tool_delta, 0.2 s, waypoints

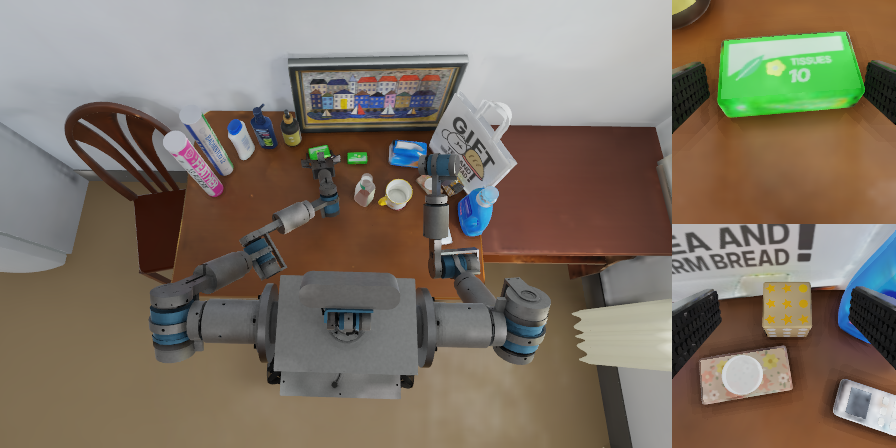R 423 1261 574, 50 82 27, 47 0 -88, 79. L -82 1388 741, -13 67 73, 99 2 16, 91. Camera 1406, -1 95 30, 100 1 0

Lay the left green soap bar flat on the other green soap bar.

R503499500500500500501 L499500506500500500461
